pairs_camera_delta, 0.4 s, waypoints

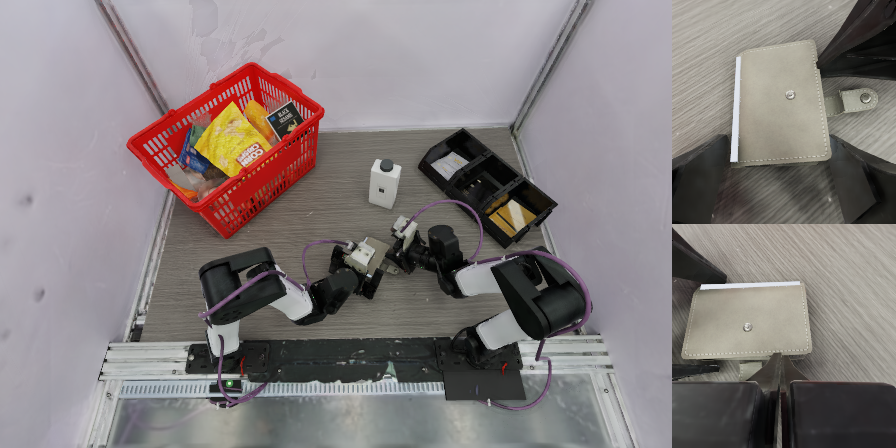R 145 82 1011, -74 -21 64, 56 -72 41, 0. L 73 117 1005, 52 -50 69, 83 47 -29, 84. Camera 952, -3 -50 -86

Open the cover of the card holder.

R: position x=-12 y=-6 z=-2 rotation rx=+0.7 ry=-0.4 rz=-1.0 | L: position x=+0 y=+0 z=+0 grip=-1
